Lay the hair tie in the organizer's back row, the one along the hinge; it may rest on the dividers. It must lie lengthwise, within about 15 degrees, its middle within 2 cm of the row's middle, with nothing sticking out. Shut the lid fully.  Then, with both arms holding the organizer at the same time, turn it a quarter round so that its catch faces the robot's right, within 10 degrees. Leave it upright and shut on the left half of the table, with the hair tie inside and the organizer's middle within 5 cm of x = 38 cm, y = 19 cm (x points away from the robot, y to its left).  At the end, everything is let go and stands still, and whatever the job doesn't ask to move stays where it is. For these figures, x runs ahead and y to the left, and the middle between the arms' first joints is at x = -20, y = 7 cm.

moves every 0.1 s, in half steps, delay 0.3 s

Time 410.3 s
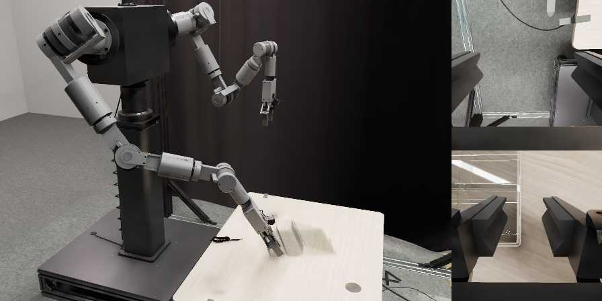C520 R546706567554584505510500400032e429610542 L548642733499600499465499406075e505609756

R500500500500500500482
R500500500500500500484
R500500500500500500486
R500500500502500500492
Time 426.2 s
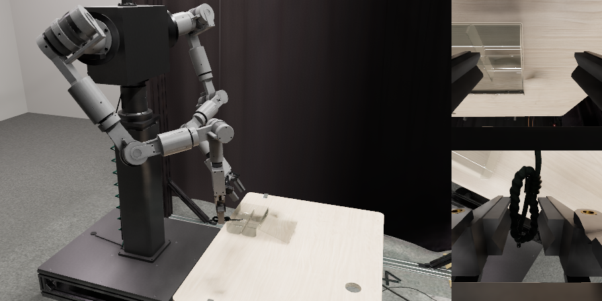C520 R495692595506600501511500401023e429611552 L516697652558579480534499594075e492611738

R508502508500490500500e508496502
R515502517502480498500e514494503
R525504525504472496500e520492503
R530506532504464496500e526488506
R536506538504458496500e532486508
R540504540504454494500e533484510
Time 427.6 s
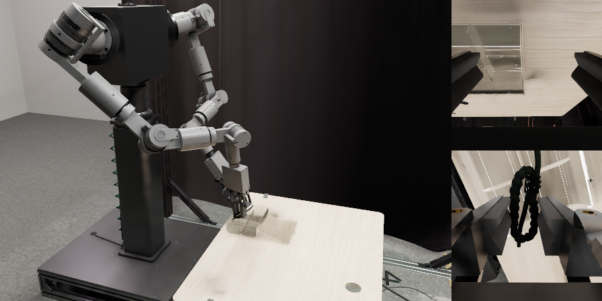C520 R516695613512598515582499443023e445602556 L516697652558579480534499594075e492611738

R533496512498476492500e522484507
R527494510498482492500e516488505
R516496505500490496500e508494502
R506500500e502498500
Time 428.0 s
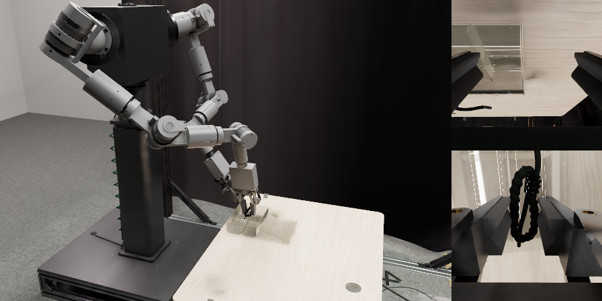C520 R524694616516597517594491466023e450598557 L516697652558579480534499594075e492611738

hold
hold
hold
hold
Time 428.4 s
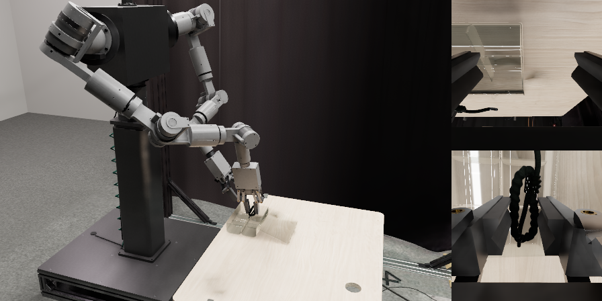C520 R526694616516597518594490469023e451597557 L516697652558579480534499594075e492611738

R500510502
R500524502
R500526500
R500526500
R500528500
R500526500
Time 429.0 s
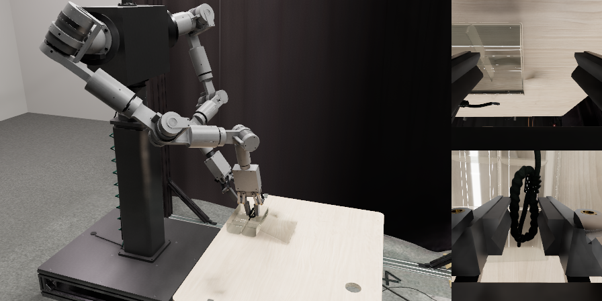C520 R526698617516597518594490468023e451597559 L516697652558579480534499594075e492611738

R500520500
R500516502
R500508502500500500514
R498502502500500500509
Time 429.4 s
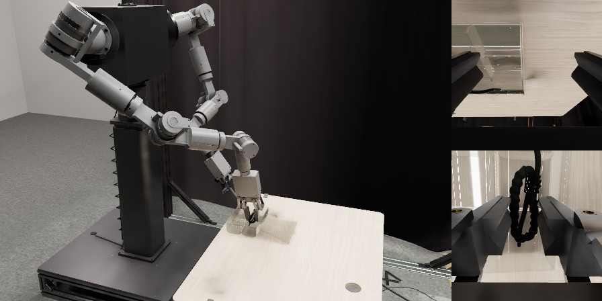C520 R526703617516597518594490468023e451597561 L516697652558579480534499594075e492611738

R500500500500500500506
hold
hold
hold
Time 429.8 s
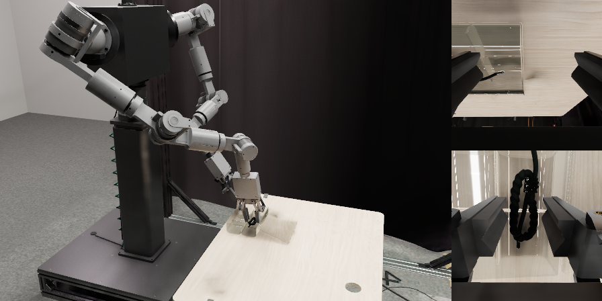C520 R526704617516597518594490468033e451597561 L516697652558579480534499594075e492611738

R494464494
R489430487
R494440466510506493495
R501462452521512489495
R500476440523514489492
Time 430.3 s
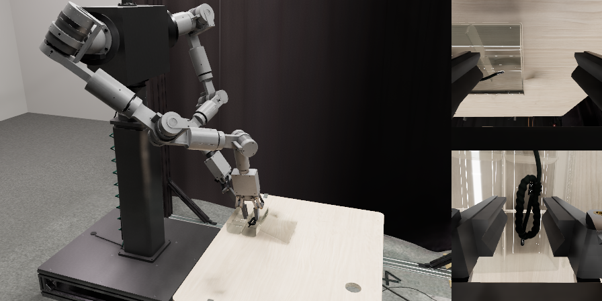C520 R525696617516597519595490469033e448599556 L516697652558579480534499594075e492611738

R503470448523514487492
R501472446523514487492
R501470448525514487492
R501470448525516487492
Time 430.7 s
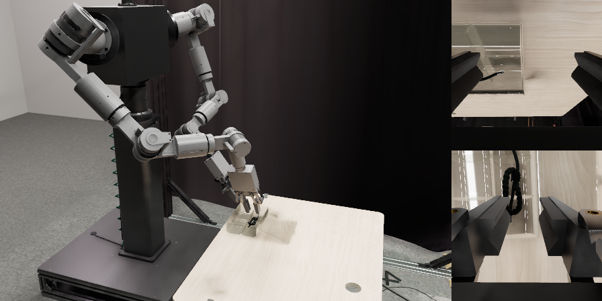C520 R526688607527591532590487459022e438605539 L516697652558579480534499594075e492611738

R501470448525516487492
R500484468514508495495
R499498488504502500495
R502500500500500500495
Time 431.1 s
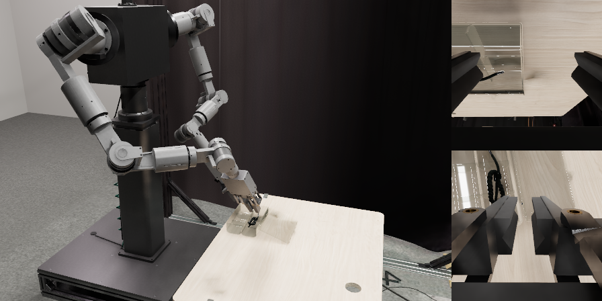C520 R527681597540580544584488447010e426609527 L516697652558579480534499594075e492611738

hold
hold
hold
hold
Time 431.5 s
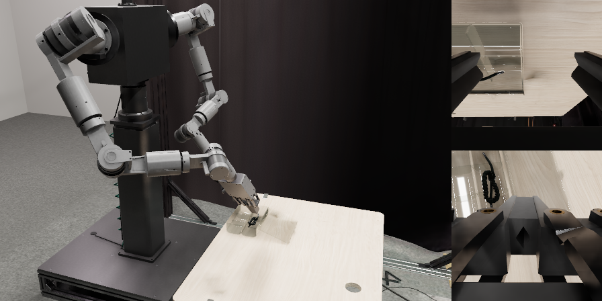C520 R526681594540580545583489445000e422609524 L516697652558579480534499594075e492611738

Re498500502
R502502500502500500500e496502504
R504504498506498500500e496504508
R506506496508498500500e493506514
R508508496512500501500e491508517
R510510497516500499500e491508521
R510512495518502497500e489508523
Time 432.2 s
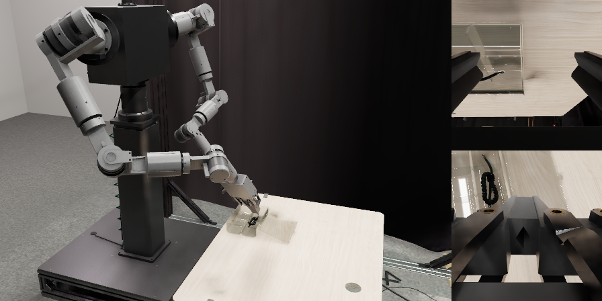C520 R528682594540578548584490446000e422610526 L516697652558579480534499594075e492611738

R510514493518504497500e488508525
R509516490520504497500e490508527
R509516486522506495500e490508529
R507518484522508493500e486508531
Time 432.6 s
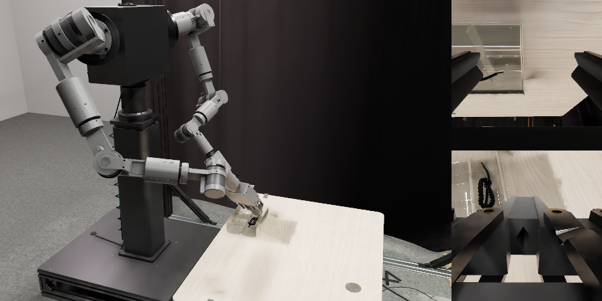C520 R530684593542571556584494445000e420611530 L516697652558579480534499594075e492611738

R505522482521510491500e486508529
R501526480519514491500e484508529
R497528476519516491500e484506527
R493532476517516491500e486506525
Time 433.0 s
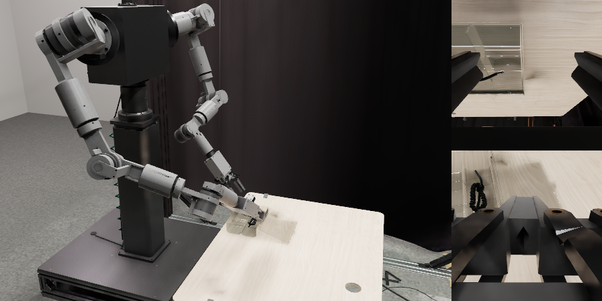C520 R532688589548559564581497441000e417613536 L516697652558579480534499594075e492611738

R489532475514518493500e488504525
R487532477512518495500e489504523
R485532481510516495500e491504519
R485530483506514496500e491502515
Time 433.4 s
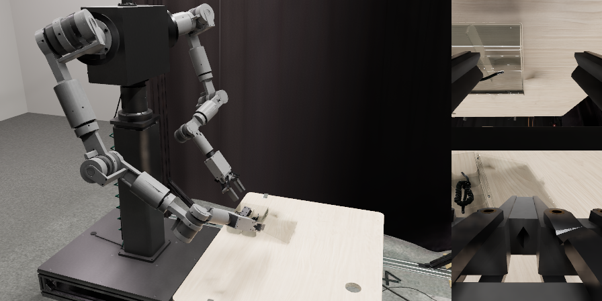C520 R531695583561547564573499431000e414614542 L516697652558579480534499594075e492611738

R485526485504512498500e491502514
R489520489504510498500e493502510
R492512496504506498500e496502506
R496504498e498500504
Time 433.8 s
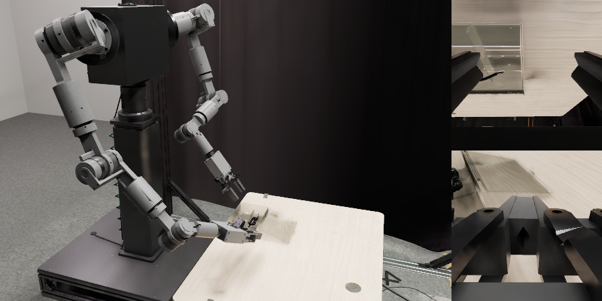C520 R528700580567543560567499425000e413615544 L516697652558579480534499594075e492611738

hold
hold
hold
hold
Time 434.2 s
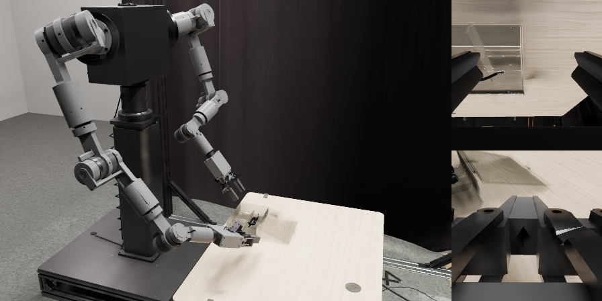C520 R527701579569542559564500424000e413615545 L516697652558579480534499594075e492611738

L508508496500500500491
L517514491500500500491
L521516489500500500482
L519516489500500500489
L519516489500500500482
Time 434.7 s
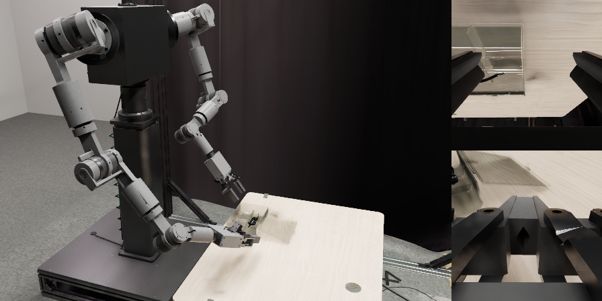C520 R527701579569542559564500423000e413615545 L517699652558579480534499594066e492610738

L519516487500500500482
L521516487500500500485
L519516489
L516514493
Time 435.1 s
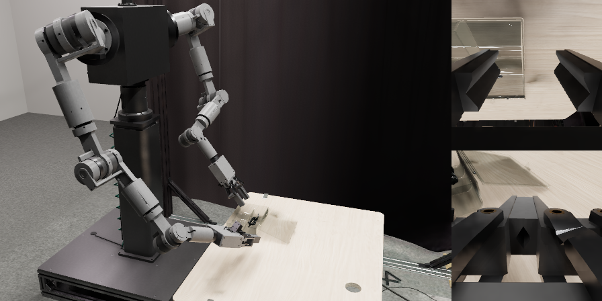C520 R527701579570542559564500423000e413615545 L522703649558579480534499594036e493610735

L512514495e511492489
L506508496498500500491e511494491
L504500498500500498491
L500500500500500498482
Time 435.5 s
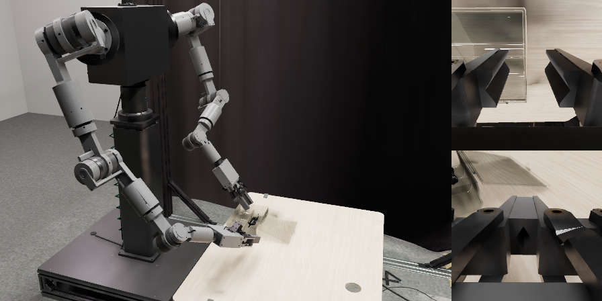C520 R527701579570542559564500423000e413615545 L525706648558579480534499594033e493609733

L500500500500500500484
L500500500500500500486
L500500500500500500493
hold
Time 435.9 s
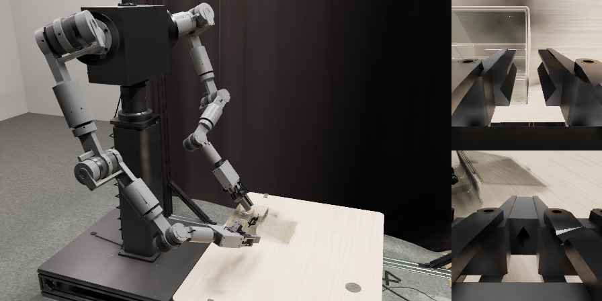C520 R527701579570542559564500423000e413615545 L525706647558579480534499594008e494608732

hold
hold
L507482488500514500499
L513462477500528500499
L522454475498530500499
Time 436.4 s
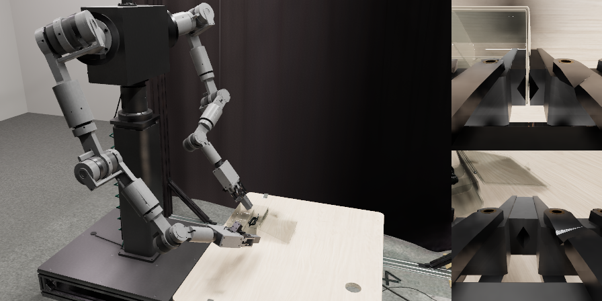C520 R527701579570542559564500423000e413615545 L525706647558579480533500594002e496608733

L522454475498530500499
L518456473500530500499
L520456473500530500499
L518454473498532500499
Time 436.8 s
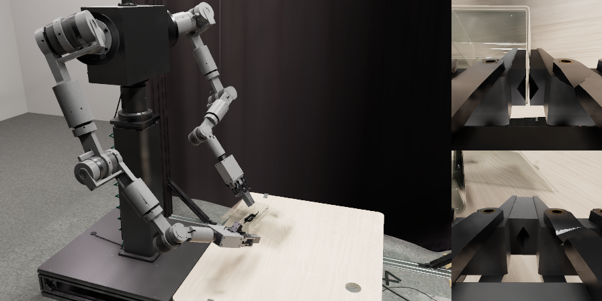C520 R527701579570542559564500423000e413615545 L527698642552579467554499584002e505605738

L520454473498532500499
L513472485498516502499
L506492496
hold
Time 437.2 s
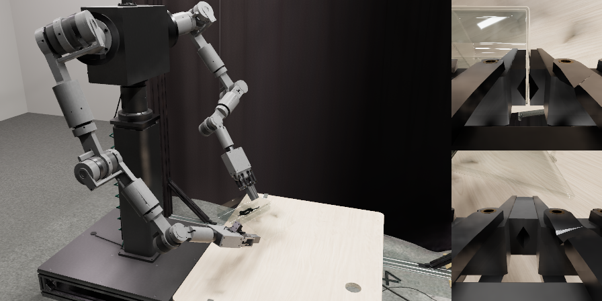C520 R527701579570542559564500423000e413615545 L530689636542579456574498568002e516600743

hold
hold
hold
R504492494 L500502498
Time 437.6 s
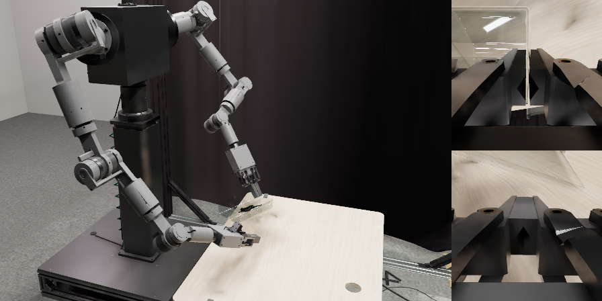C520 R527701579570542559564500423000e413615545 L532688637542579455574499567002e520597744

R511482491 L498504496
R513478489 L498506498500498500499
R511478489498498500500 L498508498
R511478487 L498508498
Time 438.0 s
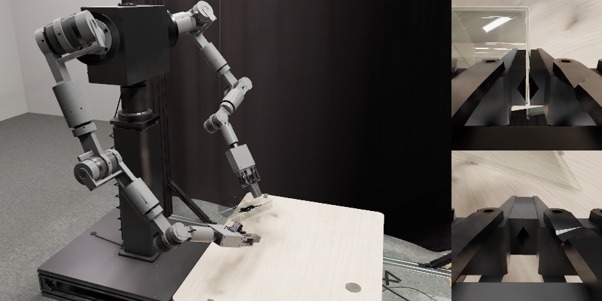C520 R529699578570541559564501423000e412615545 L531688636542579455574499567002e520597744

R511478487 L498508496
R508484492 L500506498502498498499
R506482496500496500500 L496506498500496500499
R506476498500494500500 L494508498500496500499
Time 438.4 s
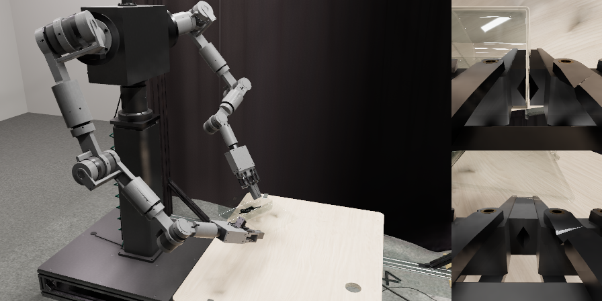C520 R531694576569542559565500424000e411615543 L532689635542579455573500569002e518598743

R508474496500494500500 L496512500500496500499
R508474498500494500500 L494512498500494500499
R508472496500494500500 L494512498
R504482498 L494506498
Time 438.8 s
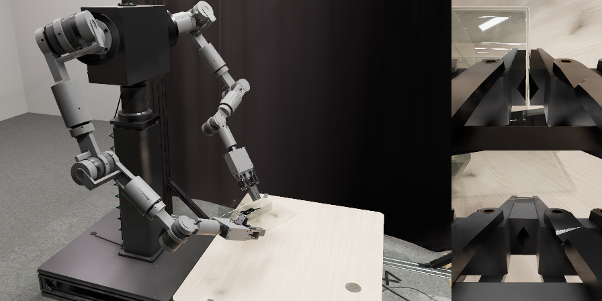C520 R532690575567542561567501426000e411615541 L531691635544579457571500571002e516599741

R504484504498492500500 L492512500500492500499
R505480512498486502500 L488520501500484500499
R509476513498484502500 L482522499500484500499
R505478516498484502500 L482522499502486498499
